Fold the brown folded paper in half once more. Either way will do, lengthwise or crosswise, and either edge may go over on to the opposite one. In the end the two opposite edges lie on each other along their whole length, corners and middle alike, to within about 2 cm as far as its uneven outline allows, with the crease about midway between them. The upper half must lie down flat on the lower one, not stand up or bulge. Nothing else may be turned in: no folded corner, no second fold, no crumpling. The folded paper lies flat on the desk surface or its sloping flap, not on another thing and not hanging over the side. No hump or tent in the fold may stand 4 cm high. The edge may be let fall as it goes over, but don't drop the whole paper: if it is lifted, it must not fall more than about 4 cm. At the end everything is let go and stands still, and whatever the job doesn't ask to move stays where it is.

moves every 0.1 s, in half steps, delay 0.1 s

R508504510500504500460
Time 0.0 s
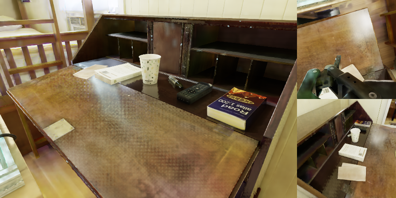C527 R384490440480598505451486586087e346417329

R518508519499508498460
R543530546497522497460
R567550569493532494461
R584572588491540493470
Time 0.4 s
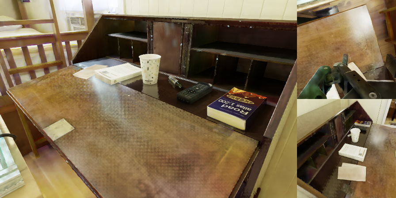C527 R389494445482598507459486590052e348415335

R592586598489542493479
R593594604489542493488
R593598606489542493500
R591602607489544493500
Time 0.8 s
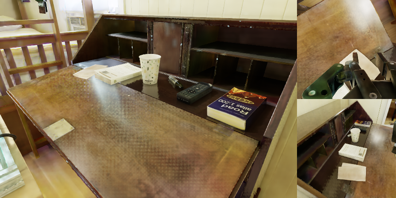C527 R401506456488599506477491597036e355411349

R590606609492544495500
R589612612492544495500
R589616612492544497500
R590622614492544497500
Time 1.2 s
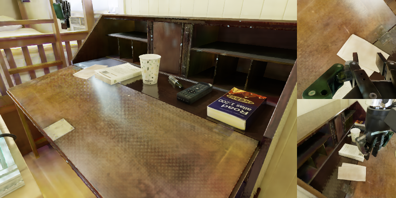C527 R414523469494600504498495600035e371410367

R589626616493544498500
R589632618495544498500
R590638620495544498500
R583626608495540498500
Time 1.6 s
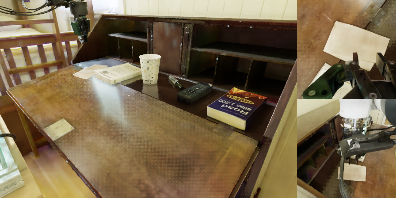C527 R426541483498600502519498598035e391416383

R573612597495536498500
R554582576497526497500
R540554562499518496500
R524526542499510496500
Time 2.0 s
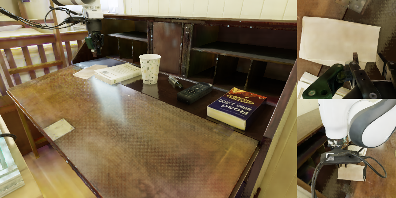C527 R435557492497600500533501594036e404426396

R517506528500506494500
R512496519500504494500
R509494512498504494500
R508494510
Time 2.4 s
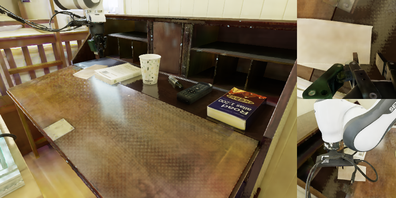C527 R436558495498600501536500593035e406429399

R508496505
R508498503
R504500500
hold
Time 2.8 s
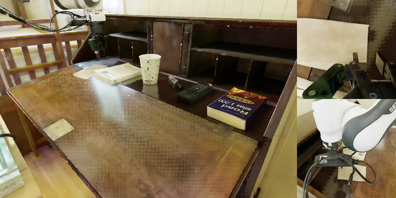C527 R437557496500600501536499593035e406429399

hold
hold
hold
hold
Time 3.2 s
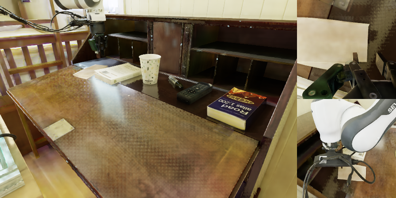C527 R437557496500600499537500593035e406430400

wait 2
R498522505
R497544510
R496564512
R498574518
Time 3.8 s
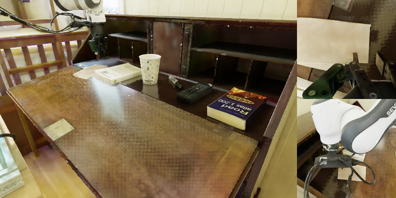C527 R436561495500600497536502593035e407432401

R501564519
R503550518506502500500
R504528518506502500500
R506512515508502499500
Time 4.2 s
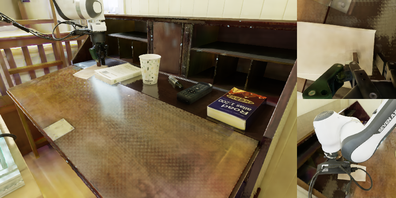C527 R436570496499600497537503593036e408436405

R505504513508500499500
R502506512506500500500
R502506510506500500500
R502506510506500500500
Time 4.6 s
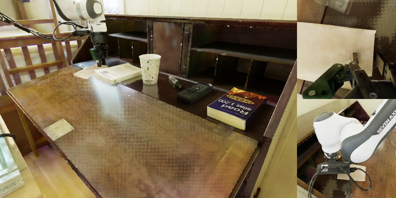C527 R436569497500600498537502593036e409436405

R501506508
R500506504
R498506501
R497506499
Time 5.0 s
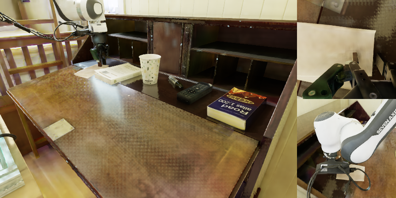C527 R437569498500600500537500593036e409436405

R497506497
R497504497
R497504497
R497504497
R497504497
R497504497
R497504497
R497504497500500500464
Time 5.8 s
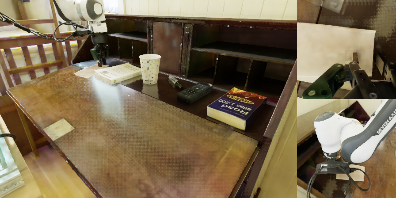C527 R437570498500600500537500593036e409436405

R497504497500500500464
R497506497500500500467
R495508491498500501476
R492510486496500501485
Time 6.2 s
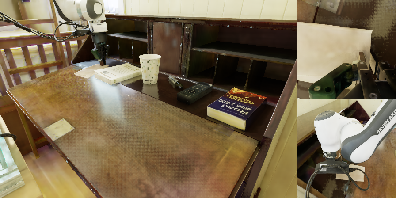C527 R437569499500600502537498593009e409436405

R492508486496500501491
R492508486496500501491
R495508487496500501491
R495508487
R493508488
R493508488
R495508487
R492494486498500501491
R492478486502500499491
R490450478507502497491
R486422473515504494491
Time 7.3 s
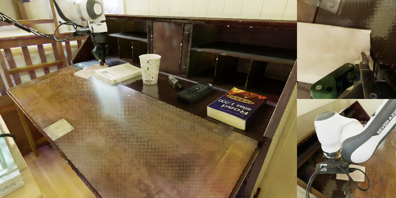C527 R437569499501600503537497593009e408435404

R478390459520510490491
R473362446525514488491
R462354427527520488491
R453358411529524485491
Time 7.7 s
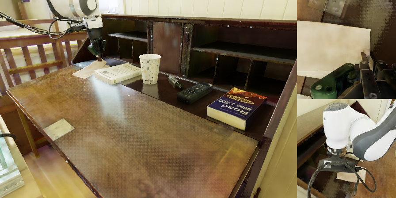C527 R434558497505599514541485590009e402426396

R443384395527528486491
R439410384524532485491
R437446383517532489491
R440474386509530490491
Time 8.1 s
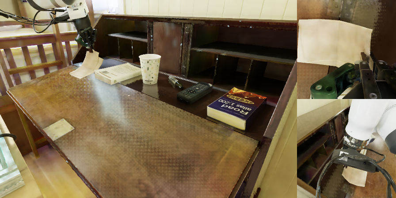C527 R426547484514596524551473581009e390416384

R449506398499528498491
R458528411491526504491
R467548429485522510491
R474560443482520513491
